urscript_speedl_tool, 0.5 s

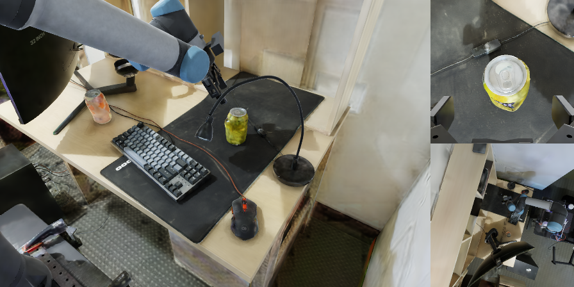R 17 444 743, 50 86 -1, -2 0 -100, 85. Camera 627, -1 65 76, 100 2 0

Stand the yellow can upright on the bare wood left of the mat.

speedl(in_tool([0.001, 0.006, 0.100, 0.00, 0.00, 0.00]), a=5)
rq_move(0)
